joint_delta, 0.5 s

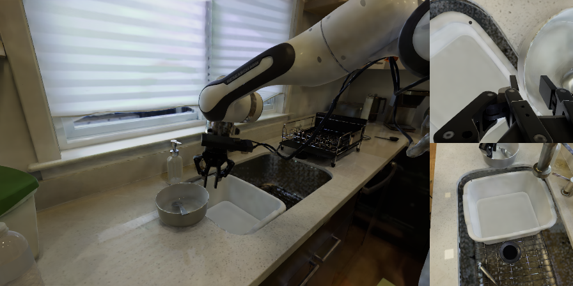R joints -4 5 12 -116 12 121 29, 553 124 109, -6 20 -98, 46 88 15, 32. Camera 37 447 473, 79 -51 -34, -54 -84 2

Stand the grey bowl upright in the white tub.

R502522508481499542503501
